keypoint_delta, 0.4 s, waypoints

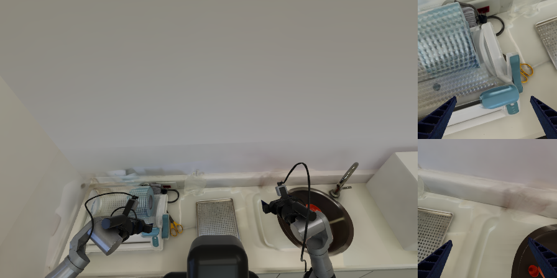R 276 978 530, -25 58 77, 95 1 30, 103. L -344 975 421, 16 82 56, 97 -2 -25, 103. Camera 1191, -2 72 69, 100 3 0

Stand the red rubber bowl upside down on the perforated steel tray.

R511504499506499508511508490 L497503498509492503510502505
